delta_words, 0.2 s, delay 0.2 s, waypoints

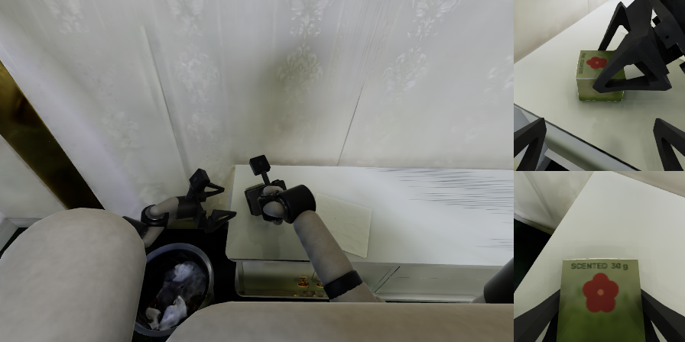R 8 573 457, -29 71 64, 91 0 42, 56. L -83 554 420, 85 34 40, 43 0 -90, 89. Base. Camera 1044, 0 72 70, 100 0 0

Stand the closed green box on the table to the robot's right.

R right 5 up 15 tipaway 0 close 3 L down 1 away 1 cw 1 open 1 B500500500
